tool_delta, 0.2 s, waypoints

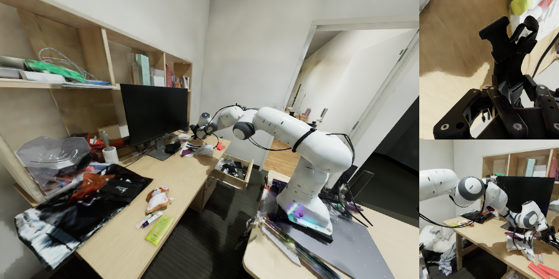R -56 482 1139, -15 77 62, -63 -56 54, 43. Camera 554, 5 42 91, 99 -12 0

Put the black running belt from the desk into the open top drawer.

R475472440506502493460
